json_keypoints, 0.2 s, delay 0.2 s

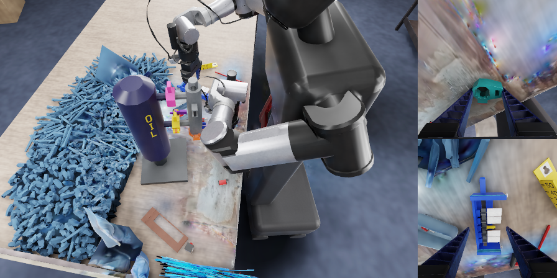R 311 -381 60, 0 0 -100, -49 -87 0, 76. L 176 -89 15, 1 0 -100, -76 -66 -1, 56. Camera 278 469 887, -3 -53 -85, -100 5 0
{"right": {"points": [310.9, -380.8, 180.0, 334.5, -338.6, 60.1, 287.2, -422.6, 59.9]}, "left": {"points": [174.8, -89.3, 135.2, 147.4, -114.3, 15.0, 204.8, -64.5, 15.5]}}

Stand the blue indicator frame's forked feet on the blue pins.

{"right": {"points": [310.7, -380.6, 180.1, 334.3, -338.1, 60.2, 286.8, -422.7, 60.0]}, "left": {"points": [174.9, -88.6, 134.0, 141.8, -117.8, 13.5, 210.6, -58.2, 14.5]}}
